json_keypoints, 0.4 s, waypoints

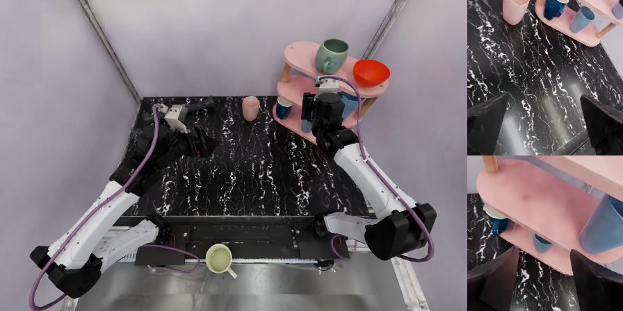R 386 -288 305, 94 -25 -24, -21 -96 18, 63. L 246 115 311, 76 -57 -29, -44 -80 41, 87. Camera -136 21 855, 51 0 -86, -2 -100 -2
{"right": {"points": [273.2, -257.5, 333.8, 394.4, -248.2, 297.3, 376.9, -327.4, 312.2]}, "left": {"points": [154.3, 183.6, 346.6, 222.3, 71.9, 333.1, 269.9, 157.7, 289.5]}}

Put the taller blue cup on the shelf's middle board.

{"right": {"points": [297.2, -230.7, 264.9, 422.8, -236.2, 239.0, 388.1, -319.9, 249.2]}, "left": {"points": [154.3, 183.6, 346.7, 222.3, 71.9, 333.4, 269.9, 157.7, 289.7]}}
